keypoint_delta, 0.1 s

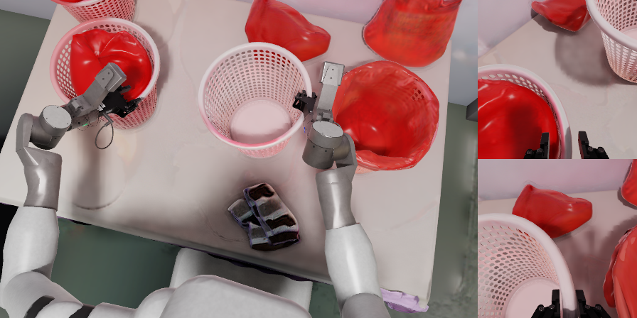R 178 1041 473, 0 67 74, 97 17 -15, 17. L -277 1044 475, 49 67 56, 64 17 -75, 34. Camera 1355, 0 96 28, 100 0 0

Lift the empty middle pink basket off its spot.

R503501503519503497485497501 L500500500503501497498500503
